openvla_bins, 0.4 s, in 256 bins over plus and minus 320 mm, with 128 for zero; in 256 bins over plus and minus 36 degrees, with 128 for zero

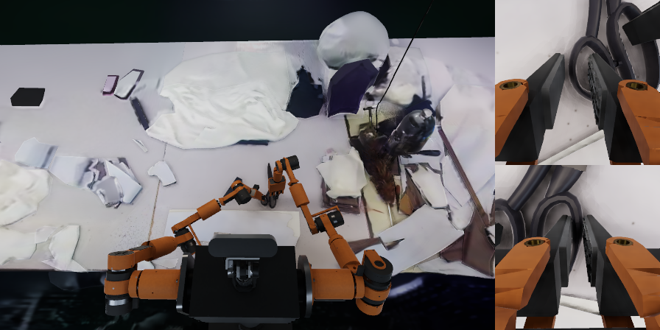R 153 174 1591, 4 52 85, 98 -20 8, 9. L 76 183 1582, 38 29 88, 88 18 -44, 19. Camera 1472, -2 -52 -85

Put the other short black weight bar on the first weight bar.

128 128 128 128 129 129 69 126 126 119 128 128 128 71
